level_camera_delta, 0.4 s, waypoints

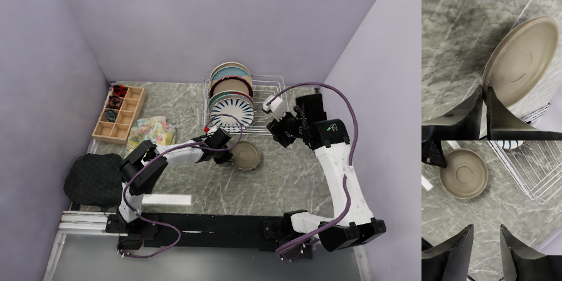R 243 692 399, -36 77 52, 64 -21 74, 35. L 100 934 409, 45 82 35, 79 -55 27, 8. Camera 985, 1 88 47, 100 -2 0

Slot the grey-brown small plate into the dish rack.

R500500500500500500501 L517402498553501479492
